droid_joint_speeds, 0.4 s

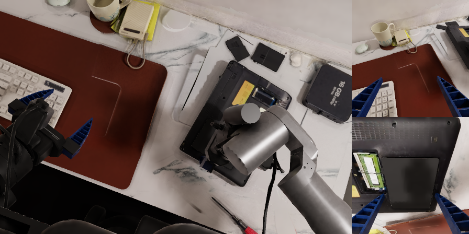R joints -38 -23 51 -92 -40 77 68, 307 -3 53, 4 21 -98, -99 17 0, 98. L joints 45 13 19 -128 -107 -43 -30, 244 311 163, 79 -23 -57, -28 -96 0, 102. Camera 156 35 1075, 16 6 -98, 35 -94 0

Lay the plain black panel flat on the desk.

[-0.01, 0.00, -0.01, -0.01, 0.00, 0.02, 0.01, 0.28, 0.00, 0.00, 0.00, 0.00, 0.00, 0.00, 0.00, 0.00]
